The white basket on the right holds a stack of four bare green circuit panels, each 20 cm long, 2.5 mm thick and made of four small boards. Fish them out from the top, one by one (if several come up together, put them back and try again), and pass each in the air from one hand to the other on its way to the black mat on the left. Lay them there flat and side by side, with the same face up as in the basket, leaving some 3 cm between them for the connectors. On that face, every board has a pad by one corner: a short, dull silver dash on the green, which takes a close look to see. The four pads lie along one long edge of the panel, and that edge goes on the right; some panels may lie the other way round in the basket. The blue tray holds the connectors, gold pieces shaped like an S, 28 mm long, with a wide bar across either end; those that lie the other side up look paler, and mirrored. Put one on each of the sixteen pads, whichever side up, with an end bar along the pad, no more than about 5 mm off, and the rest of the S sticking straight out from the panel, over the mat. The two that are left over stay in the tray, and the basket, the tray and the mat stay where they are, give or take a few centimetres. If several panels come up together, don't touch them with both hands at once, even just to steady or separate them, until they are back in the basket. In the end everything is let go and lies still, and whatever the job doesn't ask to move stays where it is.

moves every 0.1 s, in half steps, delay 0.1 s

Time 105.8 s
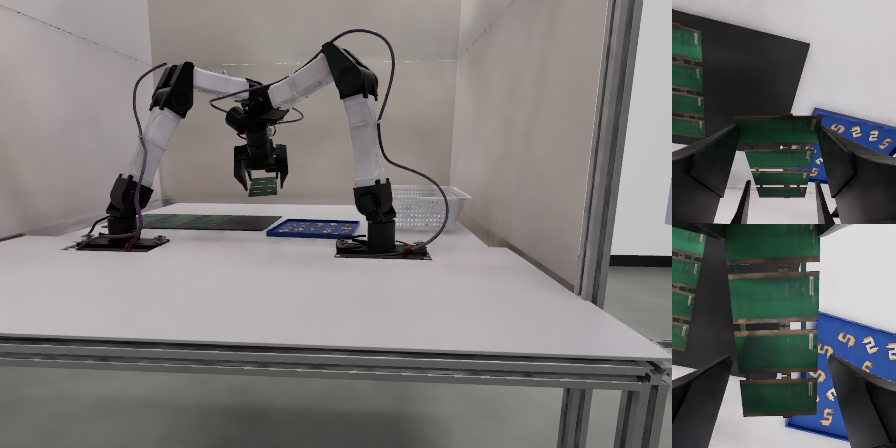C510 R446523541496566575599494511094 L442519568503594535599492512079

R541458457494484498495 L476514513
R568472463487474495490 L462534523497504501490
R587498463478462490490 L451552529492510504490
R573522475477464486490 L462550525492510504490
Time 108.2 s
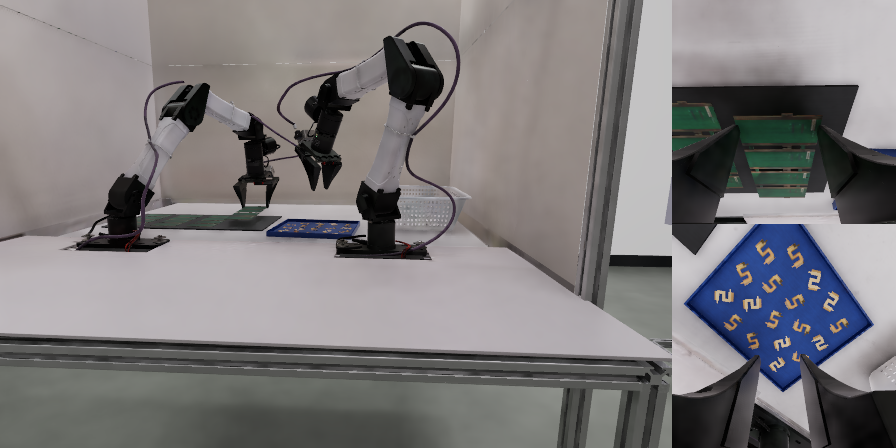C510 R486522523469586541578498563038 L433544580505598521599497489079

R498516493493492502500 L492554487488500504490
R498512495496494501500 L490552486488500504490
R497508497 L490550486488500504490
R496506499 L493550485490500505490
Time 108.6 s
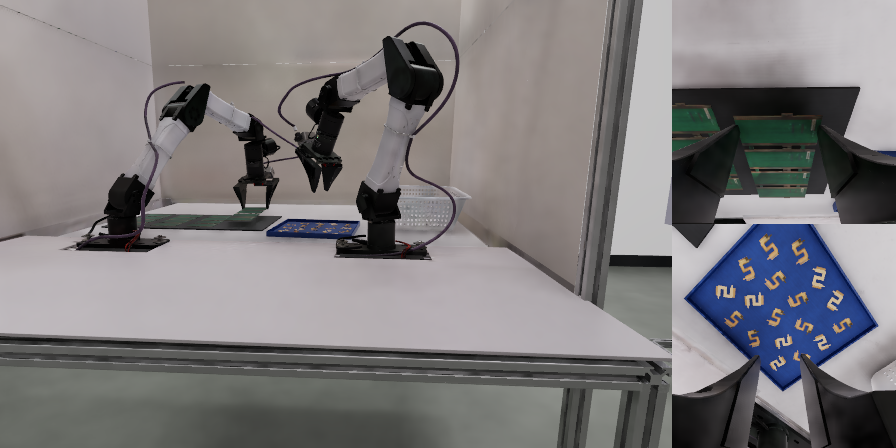C510 R486524522468586539576499565038 L433545580505598521599497489079

R497504501 L492546487490500505490
L495530490493500502490
L501508498
L502496501
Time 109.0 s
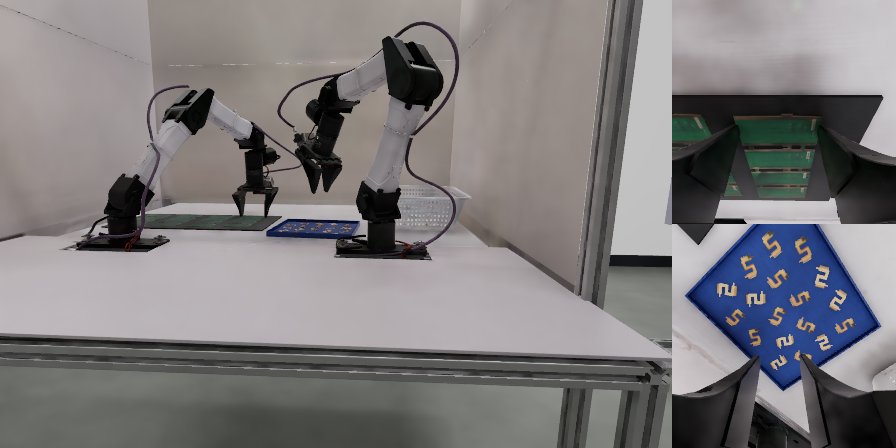C510 R486524522467587538575500566038 L431551578503599516599499489079

L502496501
L502496501
L502496501
L502496501
L502496501
L502496501
